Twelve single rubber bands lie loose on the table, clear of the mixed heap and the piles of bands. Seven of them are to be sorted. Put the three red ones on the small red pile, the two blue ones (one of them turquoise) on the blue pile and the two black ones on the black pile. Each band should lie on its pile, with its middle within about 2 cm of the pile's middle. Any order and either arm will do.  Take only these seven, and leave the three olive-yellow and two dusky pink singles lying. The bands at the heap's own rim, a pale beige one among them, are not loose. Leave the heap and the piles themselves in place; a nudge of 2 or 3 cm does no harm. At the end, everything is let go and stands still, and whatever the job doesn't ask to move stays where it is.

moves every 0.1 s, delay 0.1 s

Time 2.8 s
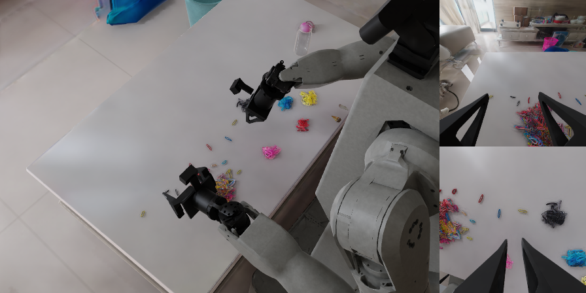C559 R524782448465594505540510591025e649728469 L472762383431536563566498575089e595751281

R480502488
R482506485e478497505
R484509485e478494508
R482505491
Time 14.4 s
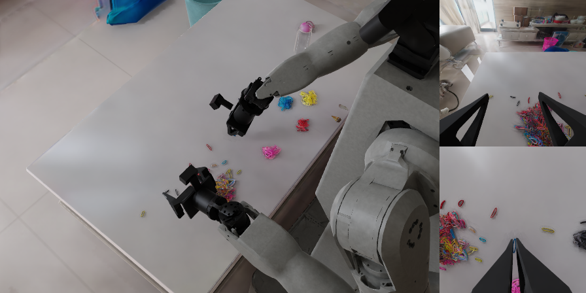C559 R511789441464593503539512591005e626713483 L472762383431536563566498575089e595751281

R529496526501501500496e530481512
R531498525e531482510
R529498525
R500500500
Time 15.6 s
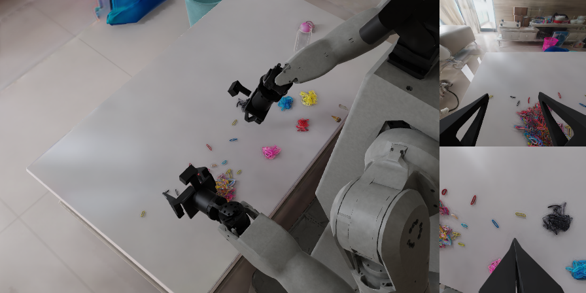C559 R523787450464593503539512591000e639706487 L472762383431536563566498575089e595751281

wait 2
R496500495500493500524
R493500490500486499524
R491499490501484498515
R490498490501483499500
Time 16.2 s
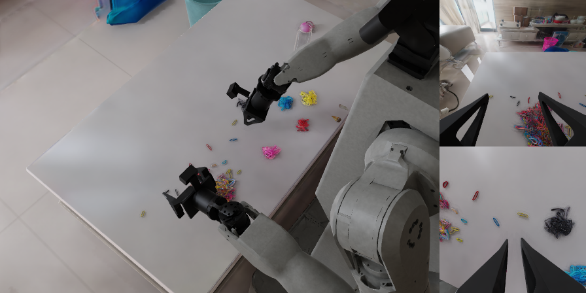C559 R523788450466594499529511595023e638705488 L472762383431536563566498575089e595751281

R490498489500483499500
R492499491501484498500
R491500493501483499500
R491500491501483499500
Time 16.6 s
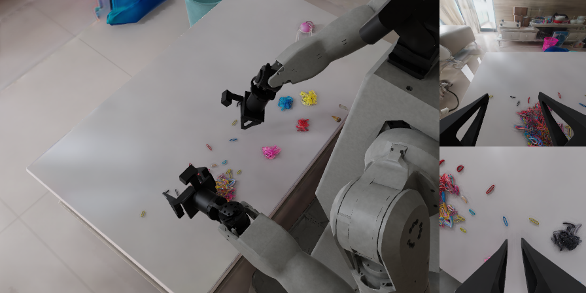C559 R520788445469595491505511599023e632703489 L472762383431536563566498575089e595751281

R491501493501484499500
R490501492501483499500
R489504493501486499500
R489505494502489499500
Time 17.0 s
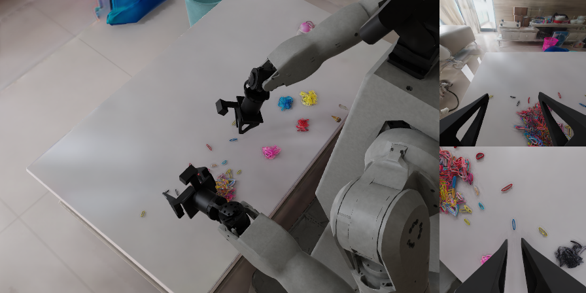C559 R517789442473595485481510598023e626701490 L472762383431536563566498575089e595751281

R491506495501491500500
R495506496500495500500
R496506499e498508496
R496507499e499511495
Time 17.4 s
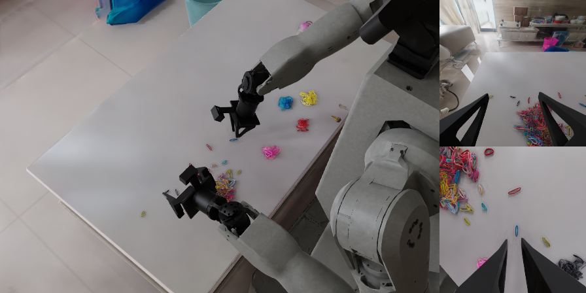C559 R514791441476595483472510595023e620700490 L472762383431536563566498575089e595751281

R499510496
R501511494
R500507496
R499503498
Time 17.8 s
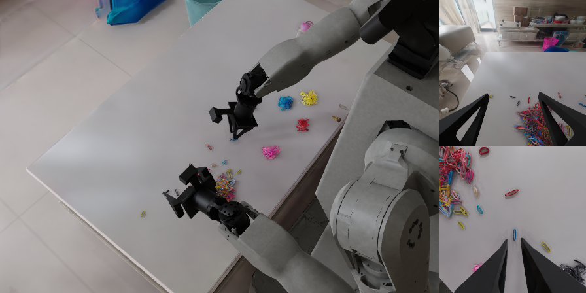C559 R513794441476596484472509596023e620702488 L472762383431536563566498575089e595751281

hold
hold
hold
hold
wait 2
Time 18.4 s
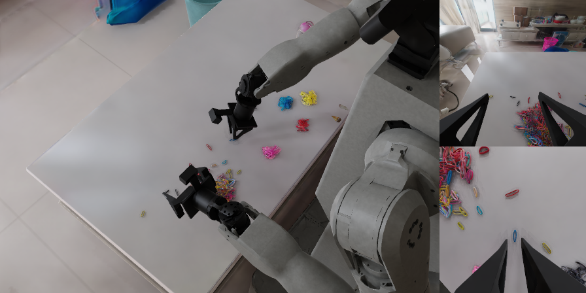C559 R513794440476596483472509595023e619703488 L472762383431536563566498575089e595751281

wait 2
R500505499
R499511498501500500500
R498512497
R498511496
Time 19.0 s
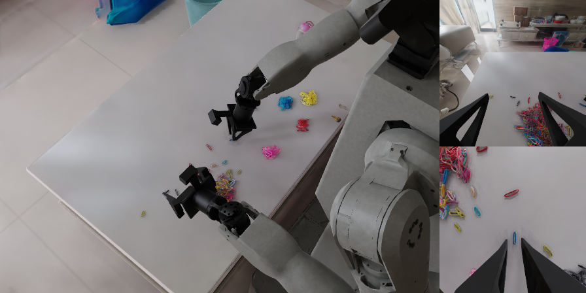C559 R513797440475596484472509596023e619704488 L472762383431536563566498575089e595751281

R498507498
R498505501e501508496
R500504500e502508496
R502505498
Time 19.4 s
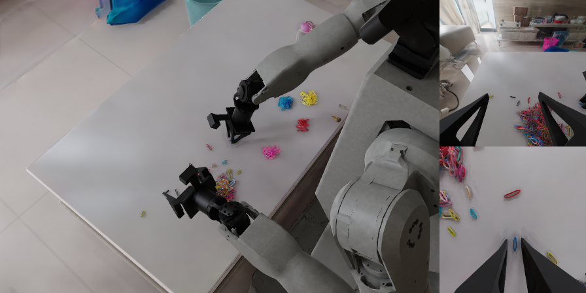C559 R511799440475595484472508596023e618706486 L472762383431536563566498575089e595751281

R503505499500500499495
R501504500500500499495
R502504500500500499492
R502504498500500499492
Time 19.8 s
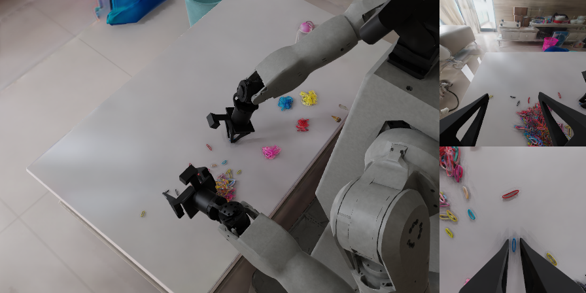C559 R511800440475596485472508596018e618707486 L472762383431536563566498575089e595751281

R503503497499500499493
R503504498500500499495
R503504499500500500495
R502504500500500500495
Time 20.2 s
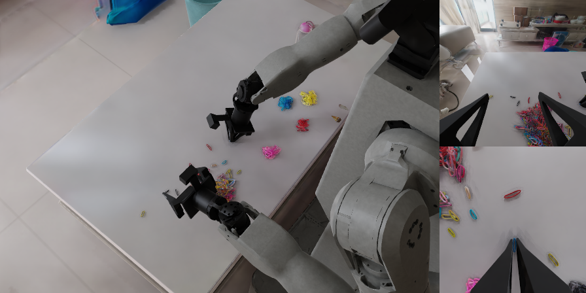C559 R511800439476596483472509595006e618707486 L472762383431536563566498575089e595751281

R502503500501500500495
R502503500
R502503500
R502498500500500500506
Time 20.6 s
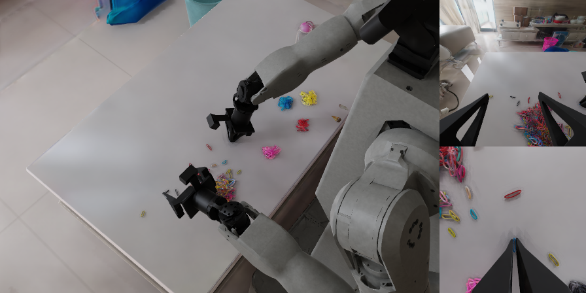C559 R511800439476596484471509595006e618707486 L472762383431536563566498575089e595751281

R502493500
R502481500
R500470500
R499476501
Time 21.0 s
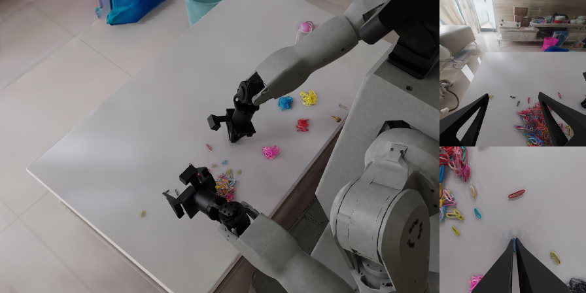C559 R512798437476596484471509595006e618706486 L472762383431536563566498575089e595751281

R496487505
R499496503
R502499500
R501498500
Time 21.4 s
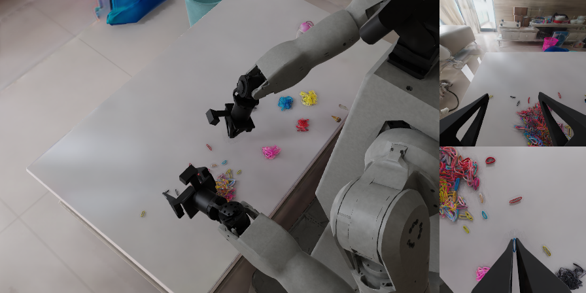C559 R511793438475595484471508595006e619704487 L472762383431536563566498575089e595751281

R500497501
R500498501
hold
hold
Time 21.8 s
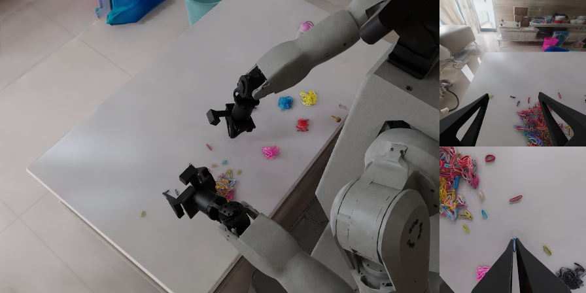C559 R511793438475596484471508595006e619704487 L472762383431536563566498575089e595751281

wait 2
R506493505500500500508
R512487510
R520487518
R524491523
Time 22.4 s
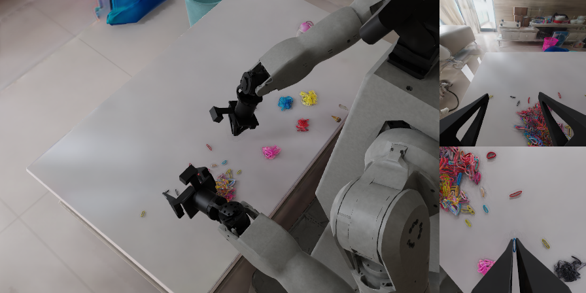C559 R515790440476596483471510595006e623702489 L472762383431536563566498575089e595751281

R526495525
R528499524
R527499523
R526499524
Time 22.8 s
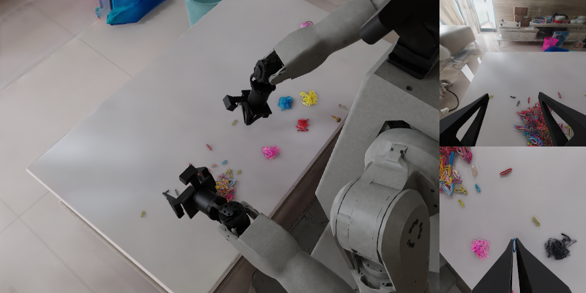C559 R525788449476596483471510595006e633697492 L472762383431536563566498575089e595751281

R525498524e532494501
R526498524e533496499
R529502522
R532505521
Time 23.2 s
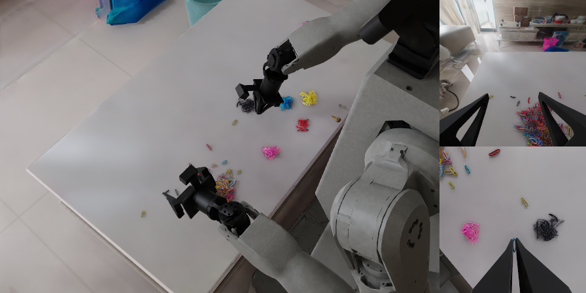C559 R535787458475595484471509595006e645693492 L472762383431536563566498575089e595751281

R529502522
R526499523e531495496
R525500524e530498494
R527506520
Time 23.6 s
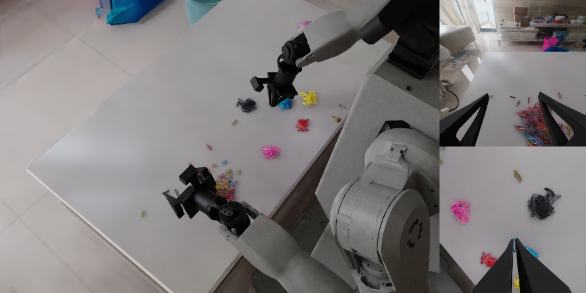C559 R545787467475596484471508595006e656690492 L472762383431536563566498575089e595751281

R524510509
R516511508
R510509510
R509509511e509505495
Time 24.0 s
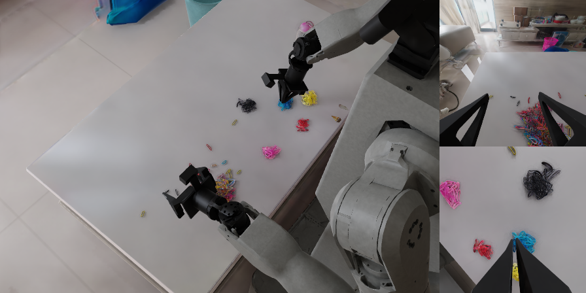C559 R554790472476596484471509595006e663688490 L472762383431536563566498575089e595751281

R508507507e508507495
R509512502
R508514499
R502511500
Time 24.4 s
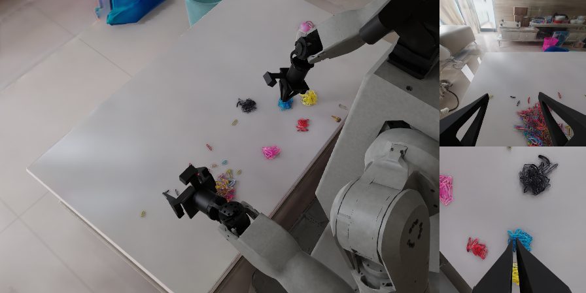C559 R556793474476596484471509595006e665690489 L472762383431536563566498575089e595751281

R500509501
R500508501
R500507500
R499505498
